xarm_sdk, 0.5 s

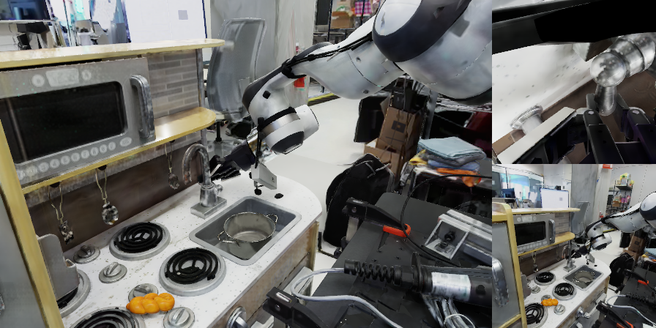R 812 -199 55, 69 47 -55, -9 81 58, 22. Camera 202 393 471, 56 -72 -40, -79 -62 0
arm.set_servo_cartesian([811.7, -198.5, 54.9, 133.5, 36.9, 154.4])
arm.set_gripper_position(209)

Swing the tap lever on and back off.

arm.set_servo_cartesian([808.0, -200.7, 39.8, 134.7, 36.5, 154.5])
arm.set_gripper_position(353)
